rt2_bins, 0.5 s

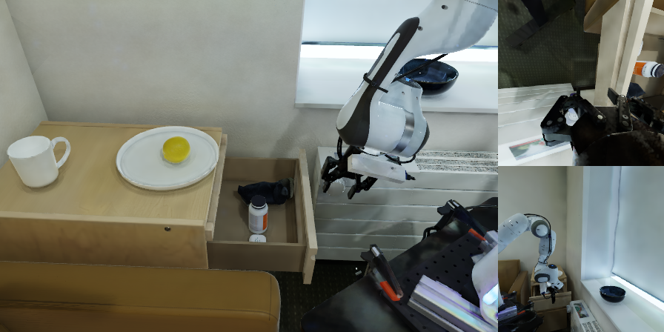R 441 -33 122, 16 23 -96, 55 79 28, 65. Camera -71 564 829, 66 -41 -64, -53 -85 0

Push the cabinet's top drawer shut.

0 139 143 125 133 125 128 61
